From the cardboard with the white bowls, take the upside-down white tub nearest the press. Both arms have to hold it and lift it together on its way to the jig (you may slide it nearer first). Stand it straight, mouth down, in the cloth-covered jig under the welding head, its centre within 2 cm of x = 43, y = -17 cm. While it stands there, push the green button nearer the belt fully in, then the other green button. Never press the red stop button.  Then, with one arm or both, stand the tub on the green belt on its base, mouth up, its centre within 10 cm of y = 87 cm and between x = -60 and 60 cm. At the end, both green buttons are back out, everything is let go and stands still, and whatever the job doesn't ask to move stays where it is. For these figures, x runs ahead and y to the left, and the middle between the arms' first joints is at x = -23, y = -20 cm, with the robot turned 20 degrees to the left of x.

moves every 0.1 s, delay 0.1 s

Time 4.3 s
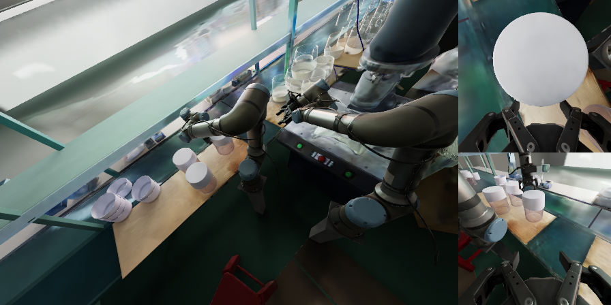C551 R537683441423564506507500600088 L413702439521598505528499404087

R466527523500491505500 L551499511502497497500
R457534527500489505500 L552499511505496486500
R454535526499488505500 L543499510508497476500
R452536523499488505500 L535499509511497470500
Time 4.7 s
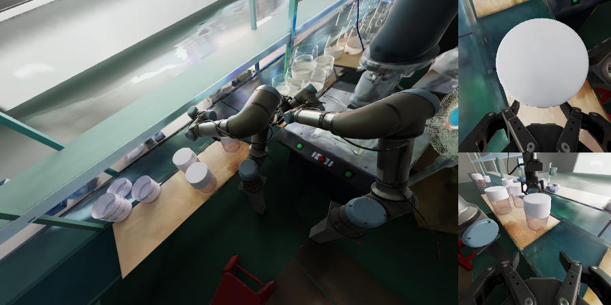C551 R525693449420560497496500600088 L430702442530595510532500405087

R450536521499488505500 L534498509511498471500
R449535517499489504500 L525498507509498477500
R447536514499489504500 L518498506506499483500
R446535509499490504500 L501506501505499487500
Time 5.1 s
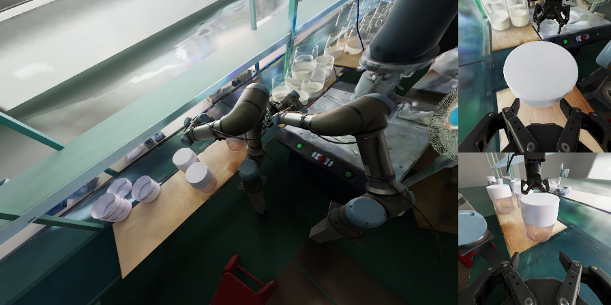C551 R507706457418555484481500598088 L441702445559578521534500406087

R445535507499491504500 L489514497505500487500
R447532503499492503500 L488537496507500482500
R448531500499492502500 L497554499508500478500
R460523497499494501500 L505554502507500481500
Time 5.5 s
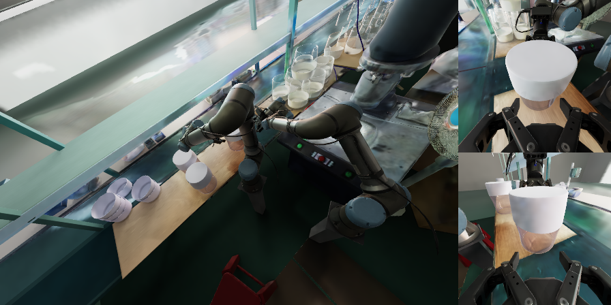C551 R487718459418551474470500595088 L439710445573563526534500406087

R470517497499496501500 L505541502505499488500
R487508498 L504520501502500495500
R494503499 L502509500
hold
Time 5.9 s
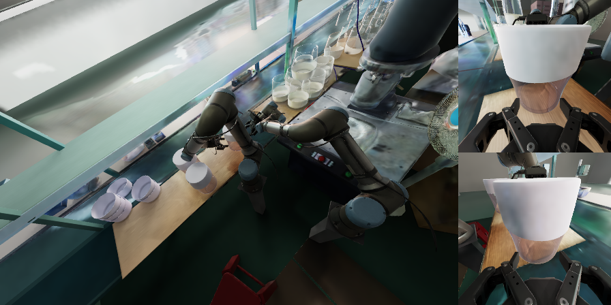C551 R477723459419550470465500594088 L441723445581550530534500406087

hold
hold
R494500495 L504500500
R488500491 L508500499
R488499491 L509500499
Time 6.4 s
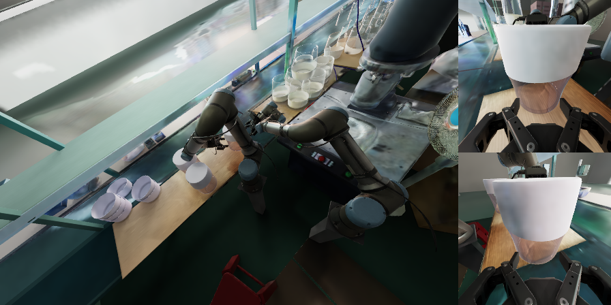C551 R476724458419550470465501594088 L441723445582550530534500406087

R493498495 L506499500
R497498498 L504499501
R497499499 L503500501
R497499499 L503500501
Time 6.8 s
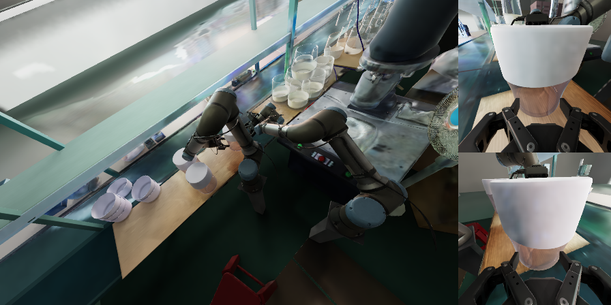C551 R474724456419550470465501594088 L443723445582550530534500406087

R497498499 L503500500
R497499499 L503500500
R498499499 L503500500
R498499499 L503500500
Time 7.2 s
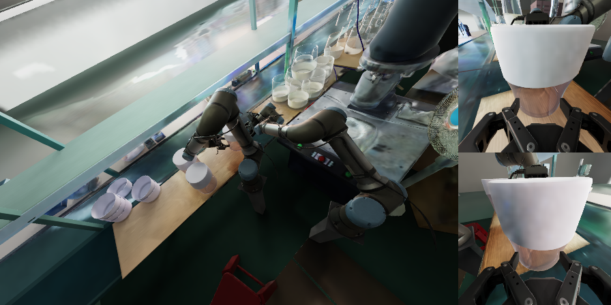C551 R473724456419550470466501594088 L444723445581550530534500406088

R498499499 L503500499
R498499499 L503499499
R498499499 L503499499
R498499499 L503499499
R498499499 L503500499
R498499499 L503500499
R498498499 L503499499
R498497499 L503498499
R498490499 L502491499
R498483499 L502485499
R498475499 L502477499
R498472499 L502475499
R498479499 L502482499
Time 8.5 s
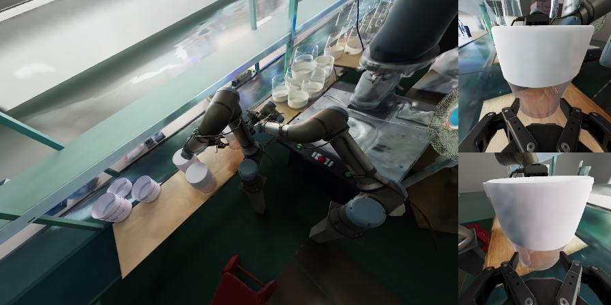C551 R473719456419550470466501594088 L444718445581550530534500406088

R498489499 L502493500
R498497499
R498497499
R498497499
R498497499
R498497499
R498497499
R509496499501503500500 L512499502500503500500
R520495498501506500500 L522498505500506500500
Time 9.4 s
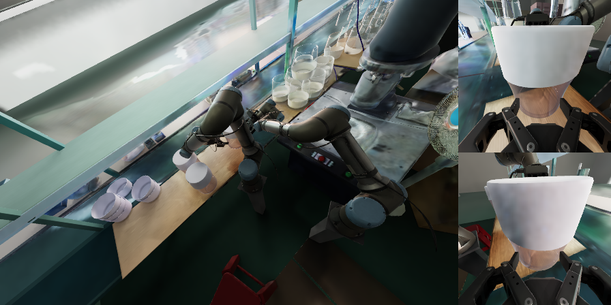C551 R474715456419550470466501594088 L444714445581550530534500406088

R544493496501513500500 L544496510500513500500
R559492495500517501500 L558494513500518499500
R571491492500520501500 L571493513500521499500
R571491491500520501500 L572493511500521499500
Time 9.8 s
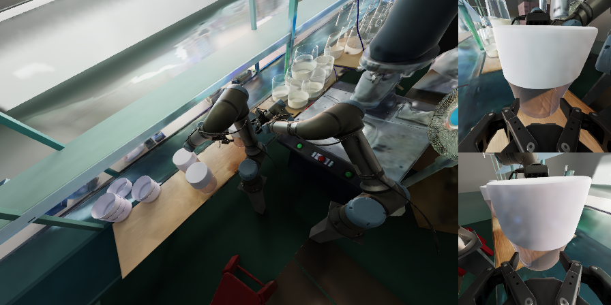C551 R490714454415550484482500598088 L459713449585550516518500402088

R572492487500520500500 L574494507500520500500
R572492485500520500500 L575494505499520499500
R572493482500519500500 L575494501499519499500
R571492481501519501500 L575494498499519499500
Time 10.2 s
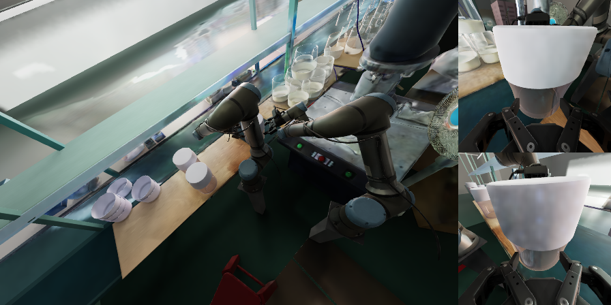C551 R516712449414550506507501600088 L485711452586550494493500400088

R570493478501518501500 L575495494500518499500
R569493476501518501500 L576495492500518500500
R568494473500517501500 L575496488499517499500
R568494471500516501500 L575496485499517499500
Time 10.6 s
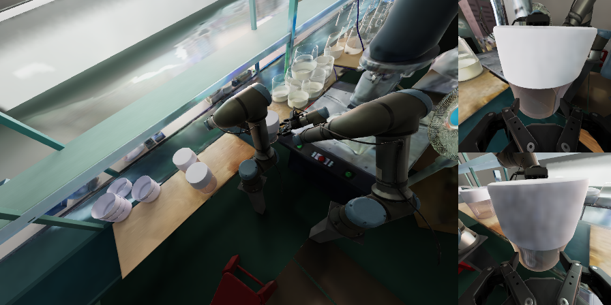C551 R542710440417549526530500595088 L512709450583549475471501404088

R566495469501515501500 L573497481499515499500
R565495467501514500500 L572497478499515499500
R563496465501514500500 L571497475499514499500
R563496463501513501500 L571497472499514499500
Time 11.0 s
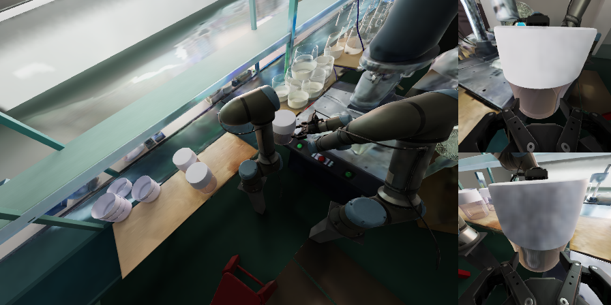C551 R566708428423548541547500588088 L538708444577548459453500412088

R563497464501513501500 L571498472499513500500
R563497465501512501500 L571499473499512500500
R564496471501512501500 L572499477499512499500
R565497474501511501500 L572499480499511499500
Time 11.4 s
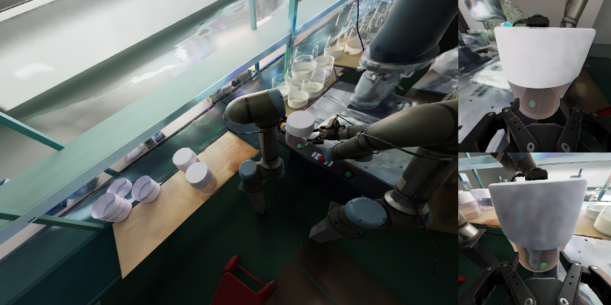C551 R588708415430547553561500580088 L564707434570548447440500420088

R566497481501511501500 L573499485499511499500
R567498484501510500500 L574499488498510499500
R567498491501509501500 L575500495498510499500
R568498495501509501500 L575500498498509499500
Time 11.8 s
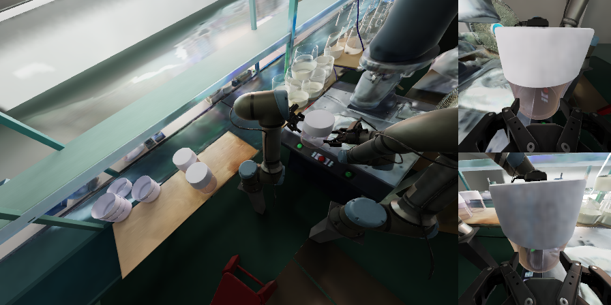C551 R612707407437546562571501571088 L591707430563546438430501429088

R568498503502508501500 L574501505499508500500
R568499507502508500500 L574500508499507500500
R568500514501506500500 L573501514499507500500
R567500518501506501500 L571501517498506499500
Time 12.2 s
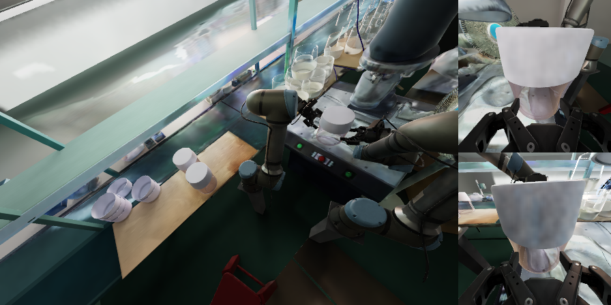C551 R637707408443544569577500563088 L618706432557545431423500436088

R566500525501504501500 L569502522498505499500
R564501528502504501500 L568502525498504499500
R557501530501503500500 L561502526499504500500
R550501528 L553503524498503500500
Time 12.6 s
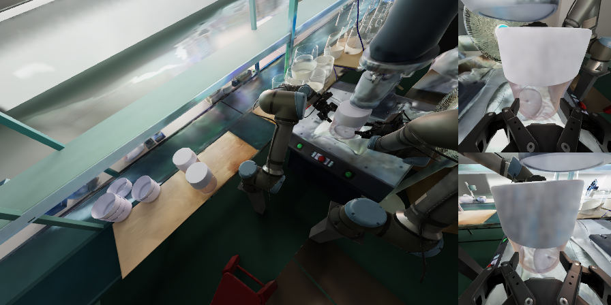C551 R660707416447543573581500559088 L642707442554543428420501441088

R531507519 L532509514
R516513510 L516516504
R502519502 L503520497
R501517501 L502520496
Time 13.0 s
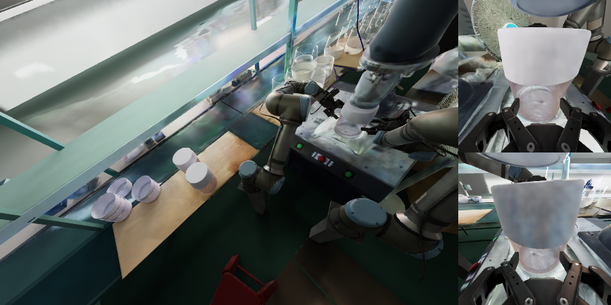C551 R671710422448543573581500558088 L653710448553542426419500442088

R501515501 L501518495
R500512500 L501515495
R500506501 L501509495
L501505495
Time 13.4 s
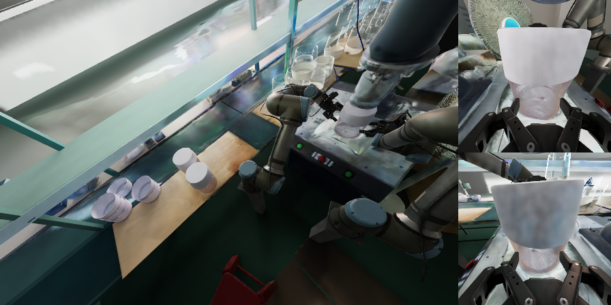C551 R671715422448543574581500558088 L653715448553542426419500442088

L501502495
L501502495
L501502495
L501502495
L501502495
L501502495
R504500497 L493502503
R507501493 L486502511500501501500
R509501489 L464501521503502501489
